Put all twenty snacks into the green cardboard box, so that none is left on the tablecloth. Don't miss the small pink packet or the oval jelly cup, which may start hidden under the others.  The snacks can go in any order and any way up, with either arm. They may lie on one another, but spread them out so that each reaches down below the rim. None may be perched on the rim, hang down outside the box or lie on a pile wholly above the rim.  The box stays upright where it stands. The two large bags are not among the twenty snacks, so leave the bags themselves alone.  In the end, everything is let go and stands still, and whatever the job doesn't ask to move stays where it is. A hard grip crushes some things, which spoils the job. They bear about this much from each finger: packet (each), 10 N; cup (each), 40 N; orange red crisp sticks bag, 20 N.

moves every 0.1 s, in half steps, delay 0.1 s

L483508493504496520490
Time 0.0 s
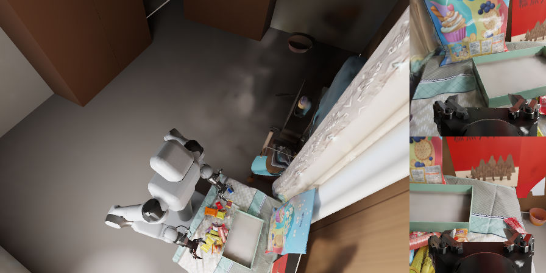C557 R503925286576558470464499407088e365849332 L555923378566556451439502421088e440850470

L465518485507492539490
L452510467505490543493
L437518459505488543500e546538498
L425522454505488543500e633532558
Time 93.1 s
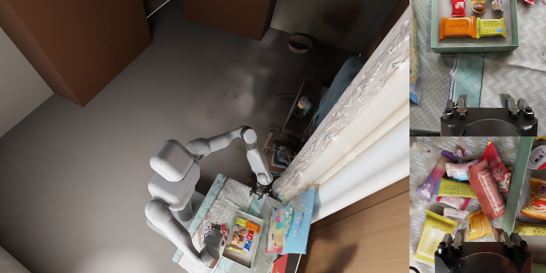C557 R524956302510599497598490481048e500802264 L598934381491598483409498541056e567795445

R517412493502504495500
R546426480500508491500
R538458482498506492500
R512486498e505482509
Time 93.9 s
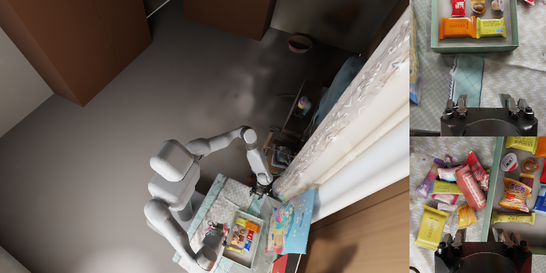C557 R529940299515599496596485477048e497787262 L598934381491598483409498541056e567795445

R485510510502494508517
R469520519505486513517
R482546512502486512512
R492568502499490512500
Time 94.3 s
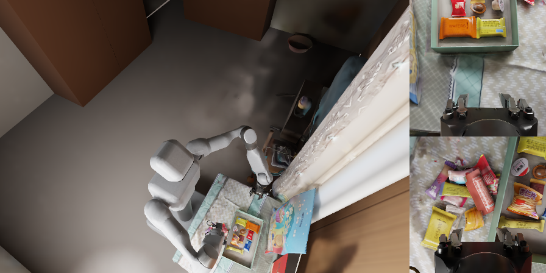C557 R526943302509600499598491483063e499788264 L598934381491598483409498541056e567795445

R502560499499496507500
R503542494
R504528495e496530493
R502520499e493526492
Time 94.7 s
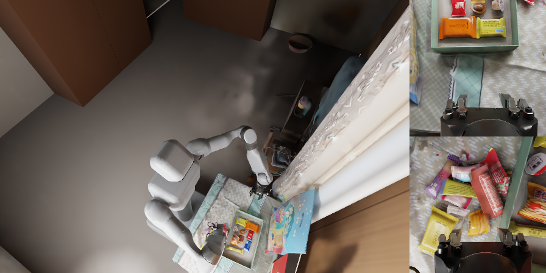C557 R525953302504600499599496486064e503796267 L598934381491598483409498541056e567795445

R502510499
R502504499
hold
hold
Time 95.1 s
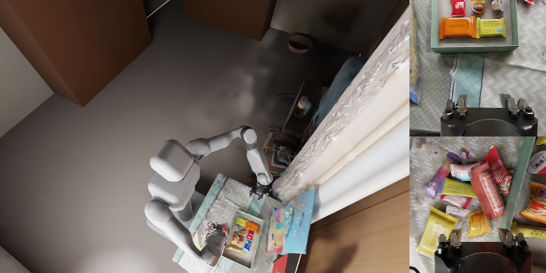C557 R525955302504600499599496486064e502799267 L598934381491598483409498541056e567795445

hold
R502506499501500502495
R500512500501500506495
R502510499
R504510500
R500512500e493516492
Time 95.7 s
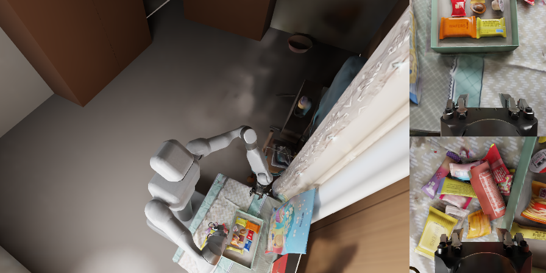C557 R525956302502600499599498486060e503801267 L598934381491598483409498541056e567795445

R498514501e491520491
R500516500
R503516501
R503514501
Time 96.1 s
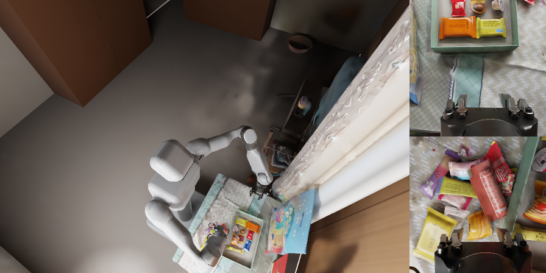C557 R525959302502600499599498485060e502804266 L598934381491598483409498541056e567795445

R503514501
R503512501
R500510500
R500508500e492512493
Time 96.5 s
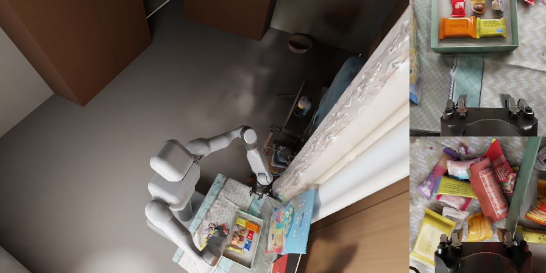C557 R525962302501600499599498485060e502806267 L598934381491598483409498541056e567795445

R500506500e492512493
R500506500
R503506501
R502506499
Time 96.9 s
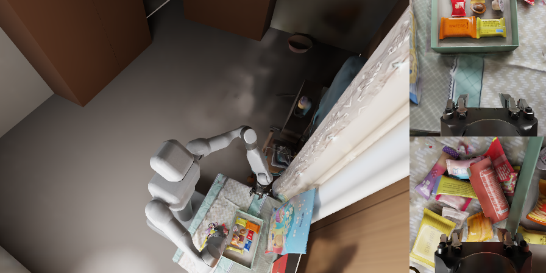C557 R525963302502600499599498485060e501808266 L598934381491598483409498541056e567795445

R501506502
R501506502
R501506502
R500500500
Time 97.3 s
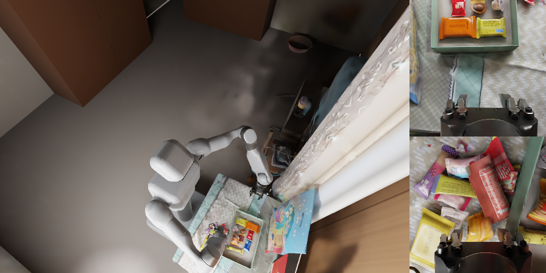C557 R525964301501600499599499485060e501808266 L598934381491598483409498541056e567795445

hold
R500498500
R500496500
hold
R499498498500500500495
R499498498499500498495
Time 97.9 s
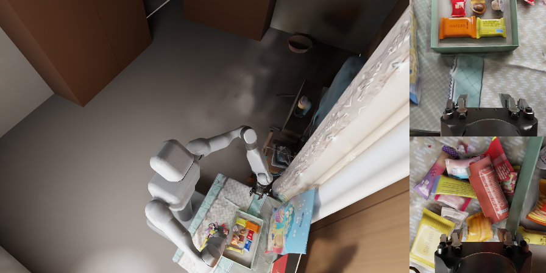C557 R525963302502600499599498485059e501808266 L598934381491598483409498541056e567795445

R499498498499500498495
R497498499500500500495
R502498499500500500495
R500500500500500500495
